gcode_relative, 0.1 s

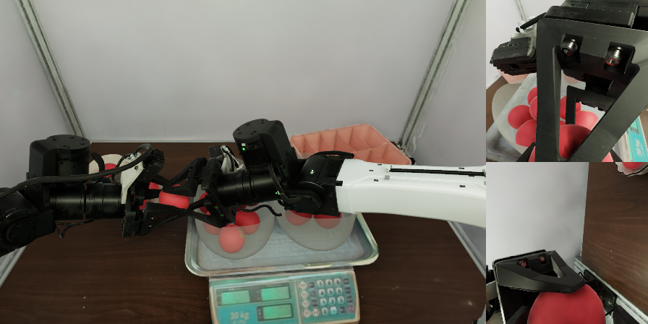R 215 120 263, 16 92 -37, 7 -38 -92, 66. L 215 126 259, 31 -90 -32, -95 -28 -12, 50. Camera -162 14 657, 77 -1 -64, -1 -100 0

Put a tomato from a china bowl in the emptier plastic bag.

T1 G91 G1 X0.2 Y0.3 Z0.2 A-0.2 B0.1 C-0.1 S60.4
T2 G91 G1 X-0.4 Y-0.1 Z-2.1 A0.1 B0.3 C0.0 S48.4
